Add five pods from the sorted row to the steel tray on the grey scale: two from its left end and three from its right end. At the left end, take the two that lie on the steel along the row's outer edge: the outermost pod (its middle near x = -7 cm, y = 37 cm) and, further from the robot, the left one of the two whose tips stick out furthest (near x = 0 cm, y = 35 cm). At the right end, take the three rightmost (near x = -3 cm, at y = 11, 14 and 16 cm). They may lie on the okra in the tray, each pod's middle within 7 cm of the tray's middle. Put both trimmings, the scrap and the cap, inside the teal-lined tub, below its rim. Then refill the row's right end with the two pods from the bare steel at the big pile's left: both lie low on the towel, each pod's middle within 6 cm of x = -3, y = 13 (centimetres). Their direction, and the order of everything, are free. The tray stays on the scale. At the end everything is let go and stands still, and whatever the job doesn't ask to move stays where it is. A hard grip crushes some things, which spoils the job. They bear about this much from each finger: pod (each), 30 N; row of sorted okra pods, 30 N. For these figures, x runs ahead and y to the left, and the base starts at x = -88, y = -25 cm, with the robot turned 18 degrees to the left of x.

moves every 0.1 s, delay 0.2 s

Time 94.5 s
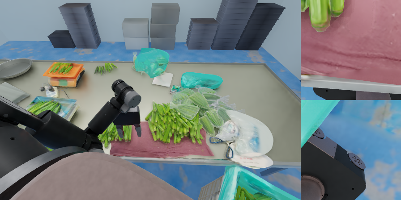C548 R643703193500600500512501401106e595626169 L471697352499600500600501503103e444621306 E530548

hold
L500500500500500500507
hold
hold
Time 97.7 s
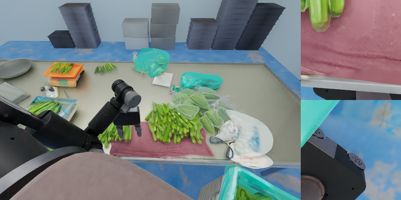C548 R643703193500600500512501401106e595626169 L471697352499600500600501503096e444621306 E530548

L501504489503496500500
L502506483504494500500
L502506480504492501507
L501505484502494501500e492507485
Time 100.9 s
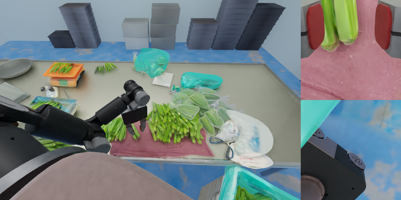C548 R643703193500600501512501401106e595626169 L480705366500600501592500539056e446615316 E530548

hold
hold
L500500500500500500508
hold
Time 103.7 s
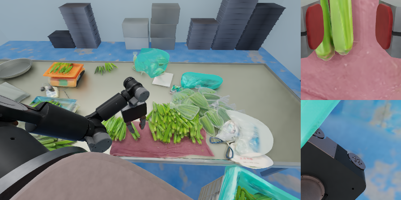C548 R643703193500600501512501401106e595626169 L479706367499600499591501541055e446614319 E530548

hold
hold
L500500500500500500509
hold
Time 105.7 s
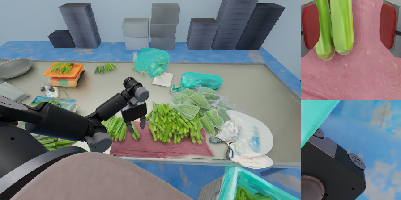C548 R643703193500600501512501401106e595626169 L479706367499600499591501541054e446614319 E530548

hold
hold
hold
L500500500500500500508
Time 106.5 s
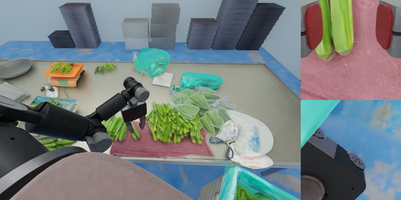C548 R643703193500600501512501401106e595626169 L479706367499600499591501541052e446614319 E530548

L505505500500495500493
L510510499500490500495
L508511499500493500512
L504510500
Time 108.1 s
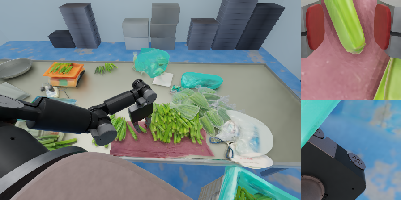C548 R643703193500600501512501401106e595626169 L488712371500600500587500549042e451607323 E530548

L494501496
L498501499
hold
L500500500500500500508
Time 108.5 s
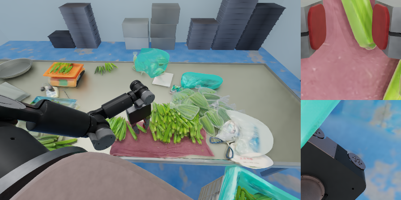C548 R643703193500600501512501401106e595626169 L486712369500600500587500550043e450610321 E530548

hold
hold
L500500500500500500505
L500500500500500500506
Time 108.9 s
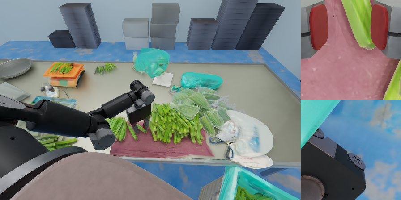C548 R643703193500600501512501401106e595626169 L486712369500600500587500550047e450610321 E530548

hold
hold
L500500500500500500508
hold
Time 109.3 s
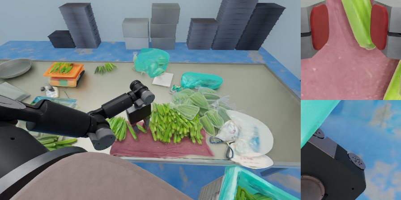C548 R643703193500600501512501401106e595626169 L486712369500600500587500550051e450610321 E530548

hold
hold
L500500500500500500508
hold
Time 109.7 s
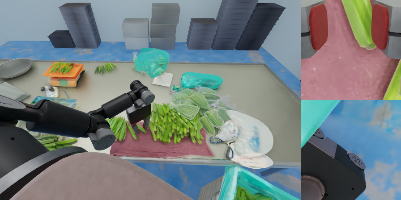C548 R643703193500600501512501401106e595626169 L486712369500600500587500550052e450610321 E530548

hold
L500500500500500500508
hold
L501500506500499500500
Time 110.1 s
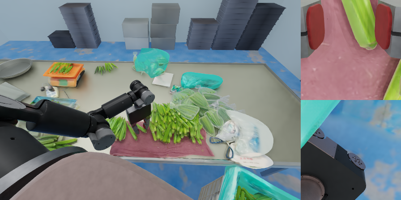C548 R643703193500600501512501401106e595626169 L486712369500600500587500550052e450610321 E530548

L503499512500497500500
L503502513500497500509
L502506510500498500500
L501508505
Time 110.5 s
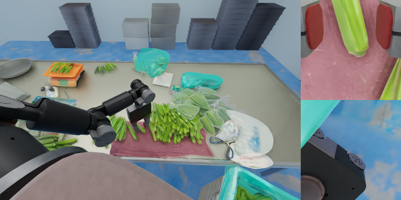C548 R643703193500600501512501401106e595626169 L487713372500600500586500552051e450607324 E530548

L500510501500499501506
L499507500500500501484
L500503500500500500479
L500504500
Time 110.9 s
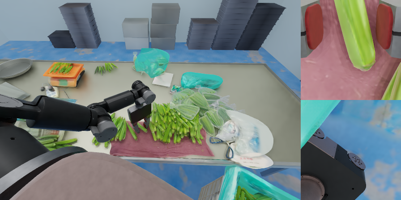C548 R643703193500600501512501401106e595626169 L486716373499600500585501553032e451605326 E530548

L499503500
L500503500500500500496
L500503500500500500491
L500503500500500500506
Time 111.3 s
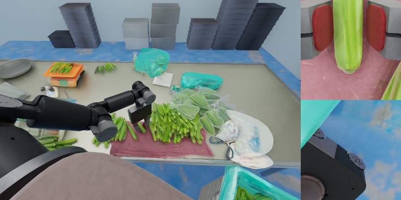C548 R643703193500600501512501401106e595626169 L487717374500600500585501553020e451604326 E530548

L500502500
hold
hold
hold
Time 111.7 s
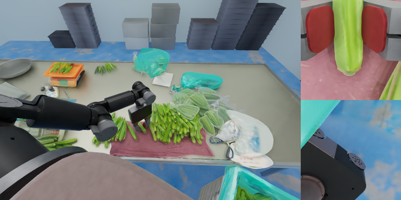C548 R643703193500600501512501401106e595626169 L488718374500600500585500553019e451604327 E530548

hold
L500494500
L500487500
L501480501
L501474500
L499471501500503500500
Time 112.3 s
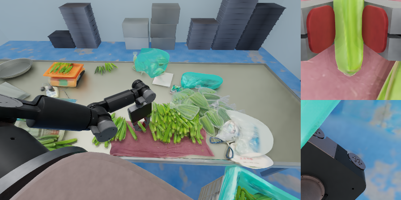C548 R643703193500600501512501401106e595626169 L487711374499600500584501554019e451605326 E530548

L496471502500506500500
L495472502501507499500
L494474502501508499500
L495482501500506500500
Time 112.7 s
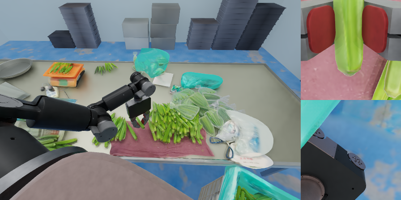C548 R643703193500600501512501401106e595626169 L486700374500600500588500547019e451605326 E530548

L496488501500503500500
L499494501
hold
hold
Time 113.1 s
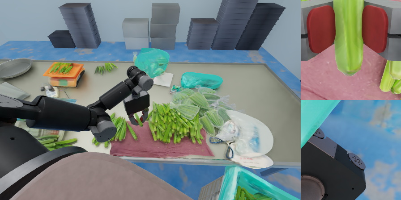C548 R643703193500600501512501401106e595626169 L484695374500600500591500541019e450605326 E530548

hold
L492498501500502501500
L483497502500503502500
L468495504500504502500
L456493505500506503500
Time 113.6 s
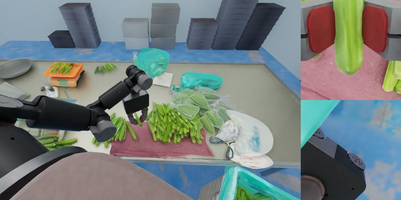C548 R643703193500600501512501401106e595626169 L481694375499600500592501539019e448606327 E530548

L446492506500508504500
L440492507500508504500
L439491508500508504500
L438490507500509505500
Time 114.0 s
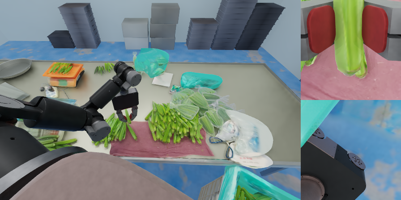C548 R643703193500600501512501401106e595626169 L458690378493600501596506528019e438609328 E530548

L438491507500508505500
L437491507500508505500
L437490508500508505500
L439490507500509504500
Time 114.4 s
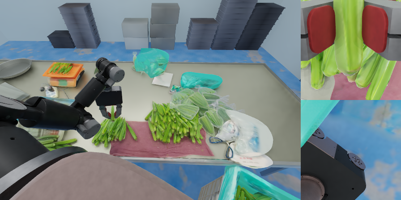C548 R643703193500600501512501401106e595626169 L432686381486599502598513515019e424611330 E530548

L439490507500509504500
L436491507500508505500
L437491507500508505500
L438490506500508505500
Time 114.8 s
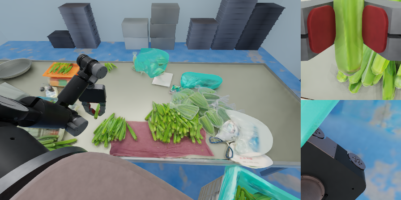C548 R643703193500600501512501401106e595626169 L405682384480598503598520501019e408609330 E530548

L438490506500508504500
L437490506500508504500
L436492506500508505500
L436493506500508505500
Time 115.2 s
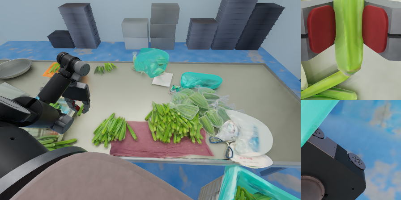C548 R643703193500600501512501401106e595626169 L379678387475597507596526487019e394605328 E530548

L438494505500507504500
L437495505500506504500
L436496505500505504500
L436496506500505503500
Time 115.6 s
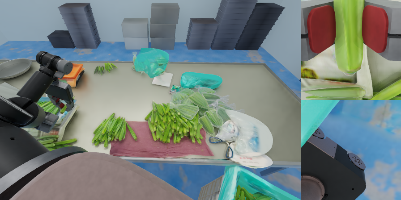C548 R643703193500600501512501401106e595626169 L353676391470595510592531476019e382599325 E530548

L437496506500505503500
L440498505500505503500
L450498503500505503500
L457498502500504502500
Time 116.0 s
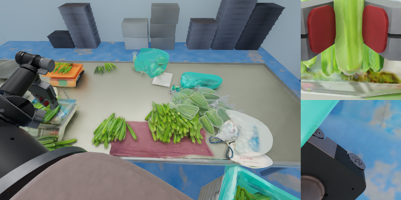C548 R643703193500600501512501401106e595626169 L323675394467593513587536467019e374591324 E530548

L473506502
L487513501
L496515501
L500514500
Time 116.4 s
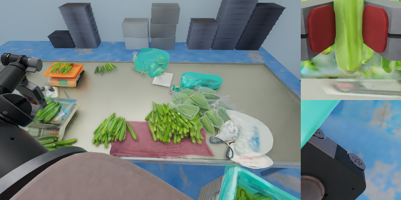C548 R643703193500600501512501401106e595626169 L312677394465593514586538465019e373587325 E530548

L501508500
hold
hold
hold
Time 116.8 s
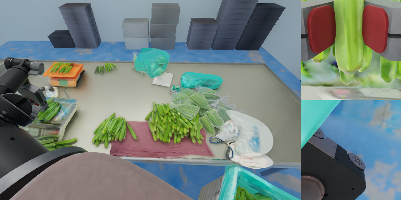C548 R643703193500600501512501401106e595626169 L312680395465593514586537465019e373588326 E530548

L500498500500500501512
L500496500500500501512
L501496500500500500510
L501495500500500500512
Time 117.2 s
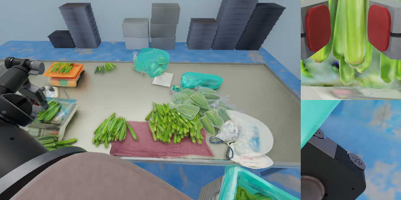C548 R643703193500600501512501401106e595626169 L313679395465593514586538465023e373588326 E530548

L500497500
hold
L500500501500500500508
hold
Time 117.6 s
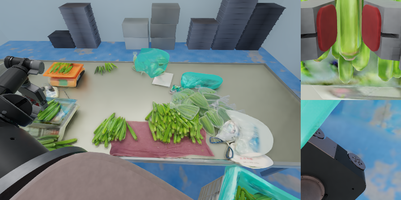C548 R643703193500600501512501401106e595626169 L314679395465593514586538465038e373588325 E530548

hold
hold
L500500500500500500511
hold
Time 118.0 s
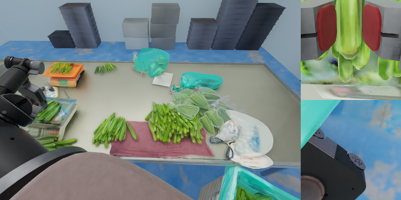C548 R643703193500600501512501401106e595626169 L313679394465593514586538465039e373588325 E530548

hold
L500500500500500500508
hold
hold
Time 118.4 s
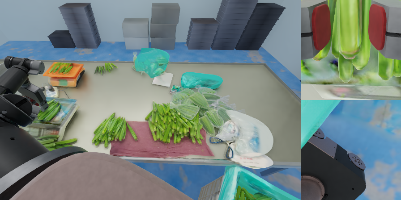C548 R643703193500600501512501401106e595626169 L313679394465593514586538465039e373588325 E530548

L500500500500500500508
L500500500500500500505
hold
hold
